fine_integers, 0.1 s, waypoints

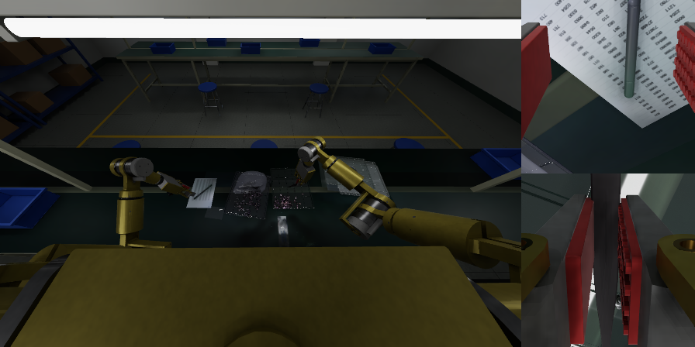R 521 -234 64, 4 2 -100, -93 -36 -5, 9. L 442 389 117, 23 -21 -95, 67 74 0, 48. Base. Camera 63 1 839, 57 -1 -82, -1 -100 0
52066,-23402,6355,-25534,17604,-404,871,44240,38857,11655,10249,26450,-1644,4833,0,0,0

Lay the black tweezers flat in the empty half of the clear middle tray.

55693,-22077,5524,-26179,17535,68,365,44236,38822,11747,10143,26469,-1710,4997,1,-2,-4
